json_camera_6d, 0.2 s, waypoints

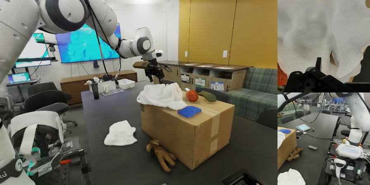R 119 -65 915, 29 85 44, -60 -20 77, 84. Camera 607, -7 -95 -30
{"arm": {"position": [0.119, -0.065, 0.915], "rotation": [-0.743, 0.490, -0.455, -0.604, -0.197, 0.772], "gripper": 0.084}}

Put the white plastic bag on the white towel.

{"arm": {"position": [0.133, -0.040, 0.933], "rotation": [-0.738, 0.506, -0.446, -0.604, -0.200, 0.771], "gripper": 0.084}}
